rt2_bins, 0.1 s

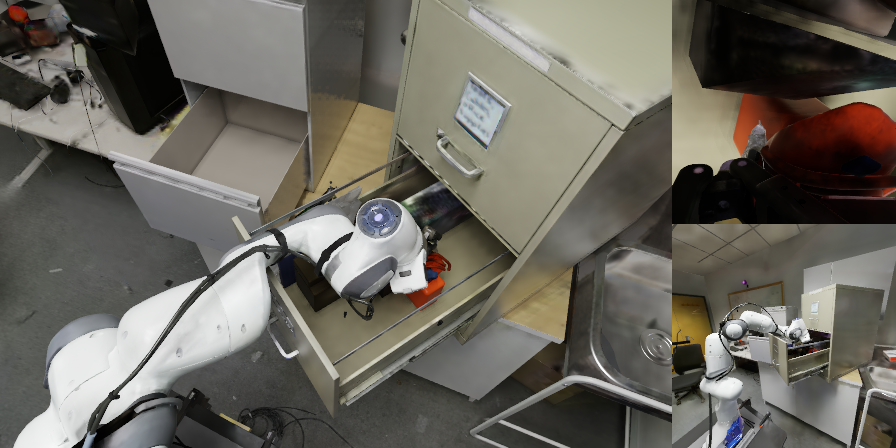R 619 -315 242, 37 -23 -90, 88 -23 42, 87. Camera 114 -339 1104, 50 23 -83, 44 -90 1

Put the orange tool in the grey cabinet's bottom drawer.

0 128 128 128 128 128 128 12
